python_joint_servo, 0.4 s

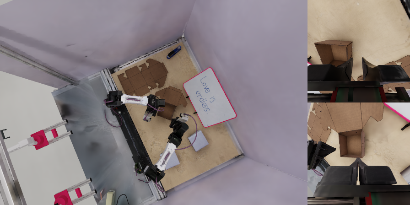R joints 28 103 81 -27 -23 1, 369 -36 142, 34 62 -71, 63 -71 -32, 0. L joints -30 100 75 -63 24 106, 270 106 93, -18 -37 -91, -70 70 -14, 31. Camera 236 43 1490, 4 8 -100, 89 -45 0
right.servo_j([0.482, 1.801, 1.408, -0.477, -0.397, 0.015])
right.gripper.move(0.000)
left.servo_j([-0.521, 1.740, 1.311, -1.098, 0.414, 1.850])
left.gripper.move(0.031)

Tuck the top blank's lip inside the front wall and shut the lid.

left.servo_j([-0.367, 1.392, 0.920, -0.734, 0.627, 1.612])
left.gripper.move(0.038)
